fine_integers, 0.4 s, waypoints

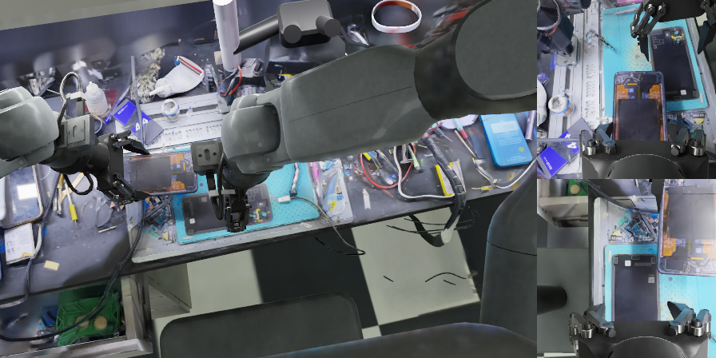R 395 22 32, 0 22 -98, 100 3 0, 89. L 464 145 66, 5 -43 -90, -99 6 -8, 77. Camera 114 -9 958, 32 -6 -94, -17 -98 0
39544,2156,3211,-20766,-21344,-2335,8919,46375,14549,6578,19203,-20798,5186,7729

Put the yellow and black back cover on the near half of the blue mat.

38400,-5426,7097,-19976,-20362,-3748,8940,47508,8967,5602,19199,-20802,5016,3631
